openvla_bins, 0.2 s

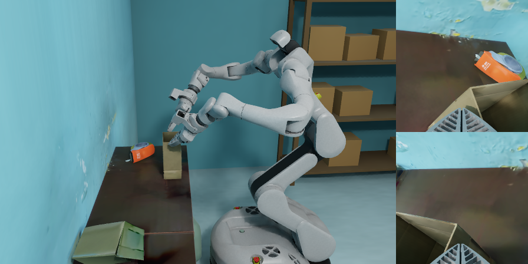R -142 -11 1953, -45 82 -34, -43 14 89, 0. L -122 56 1771, -57 45 69, 25 -71 66, 0. Camera 854, 0 -94 -34

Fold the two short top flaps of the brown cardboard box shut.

130 134 117 128 131 129 0 127 126 142 128 131 128 0
